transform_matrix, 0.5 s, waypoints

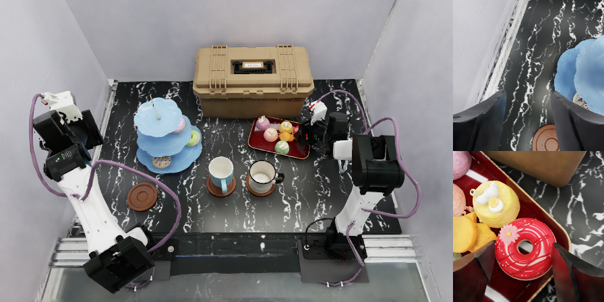R 440 -262 36, 77 44 -46, 48 -87 -2, 59. L 277 443 286, 84 27 -48, 31 -95 1, 49. Camera -184 20 947, 51 2 -86, -1 -100 -3
right matrix: 0.412 0.484 0.772 0.440 0.211 -0.875 0.436 -0.262 0.886 -0.016 -0.462 0.036; gripper: 0.059
left matrix: 0.453 0.306 0.837 0.277 0.151 -0.952 0.266 0.443 0.879 0.006 -0.478 0.286; gripper: 0.049

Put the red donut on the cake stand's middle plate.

right matrix: 0.369 0.484 0.793 0.443 0.212 -0.875 0.435 -0.261 0.905 0.008 -0.425 0.082; gripper: 0.052
left matrix: 0.452 0.305 0.838 0.277 0.151 -0.952 0.265 0.443 0.879 0.007 -0.477 0.286; gripper: 0.050
